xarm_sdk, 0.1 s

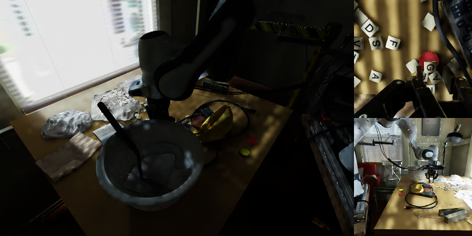R 663 12 39, -1 0 -100, -87 49 1, 33. Camera 474 476 520, 20 -74 -65, -96 -26 0
arm.set_servo_cartesian([662.7, 11.6, 39.4, 179.5, 0.0, -119.1])
arm.set_gripper_position(319)

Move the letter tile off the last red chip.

arm.set_servo_cartesian([662.8, 11.7, 26.3, 179.6, 0.0, -119.0])
arm.set_gripper_position(317)
